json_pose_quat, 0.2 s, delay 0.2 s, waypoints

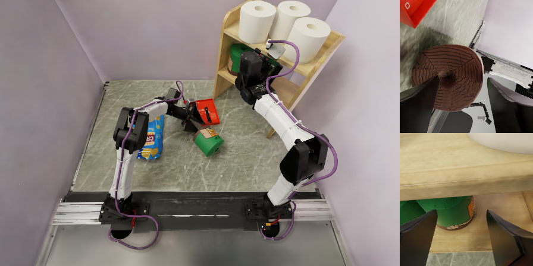R 481 -281 356, 70 -71 -7, -71 -69 -12, 67. L 384 -16 83, -18 -91 -36, 11 -39 92, 68. Camera -121 11 857, 52 -3 -86, -2 -100 2
{"right": {"position": [0.481, -0.281, 0.356], "rotation": [0.223, 0.659, -0.321, 0.642], "gripper": 0.067}, "left": {"position": [0.384, -0.016, 0.083], "rotation": [0.554, 0.826, -0.004, -0.105], "gripper": 0.068}}

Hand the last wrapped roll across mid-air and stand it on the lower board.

{"right": {"position": [0.482, -0.282, 0.356], "rotation": [0.219, 0.657, -0.324, 0.645], "gripper": 0.069}, "left": {"position": [0.382, -0.019, 0.094], "rotation": [0.553, 0.828, -0.010, -0.095]}}
